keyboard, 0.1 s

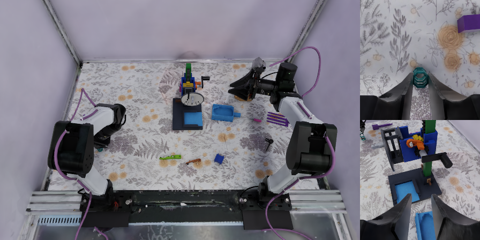R 204 722 579, -95 8 31, 31 0 95, 29. L -358 903 419, -73 68 -6, -9 0 100, 21. Camera 958, 0 86 51, 100 0 0

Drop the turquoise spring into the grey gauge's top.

L> r4 x9
